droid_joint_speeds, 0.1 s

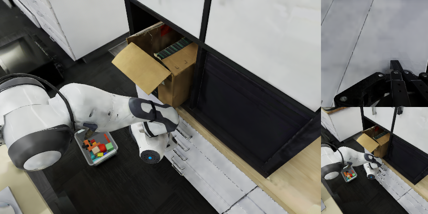R joints -15 63 5 -86 111 141 -60, 756 -44 -81, 71 49 -51, 42 29 86, 0. Camera 357 -456 815, 37 43 -82, 73 -68 -3

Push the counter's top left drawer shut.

[-0.13, -0.39, 0.05, -0.65, 0.19, -0.11, -0.34, 1.00]
